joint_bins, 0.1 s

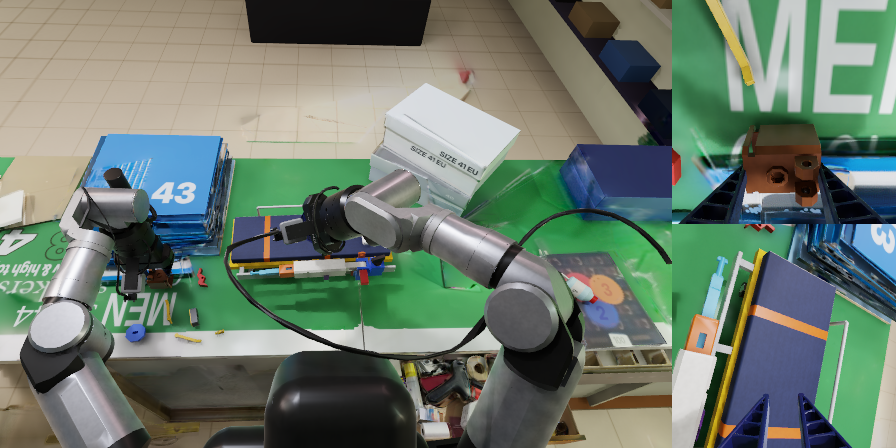R joints 32 -168 -58 -85 28 -41 15, 489 28 222, 32 54 -78, 81 27 52, 22. L joints -90 65 -72 -44 97 93 -95, 482 392 42, -5 0 -100, -3 100 0, 50. Camera -5 -1 922, 59 -6 -81, -4 -100 4

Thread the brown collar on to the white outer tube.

124 138 128 113 133 132 121 56 123 129 128 128 128 133 128 16
